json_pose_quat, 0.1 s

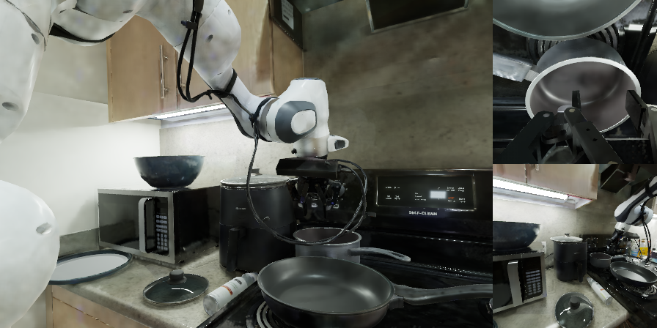R 683 -91 182, 34 8 -94, -7 100 6, 49. Camera -26 -313 318, 85 52 0, 52 -85 -3
{"arm": {"position": [0.683, -0.091, 0.182], "rotation": [0.171, -0.029, 0.984, 0.034], "gripper": 0.049}}

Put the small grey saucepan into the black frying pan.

{"arm": {"position": [0.721, -0.133, 0.172], "rotation": [0.165, 0.010, 0.986, 0.011], "gripper": 0.050}}
